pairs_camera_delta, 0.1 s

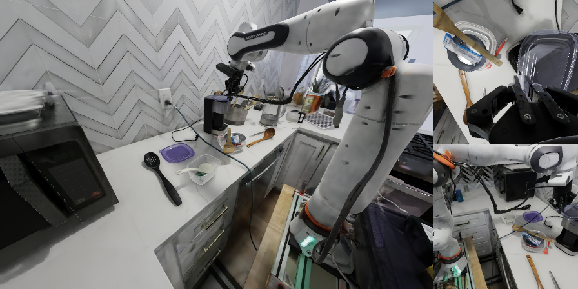R 80 -283 836, -18 72 67, -54 -64 54, 15. Camera 480, 6 -85 -53

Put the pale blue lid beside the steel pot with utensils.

position x=+71 y=-13 z=-10 rotation rx=-0.8 ry=-1.9 rz=-1.6 grip=-15
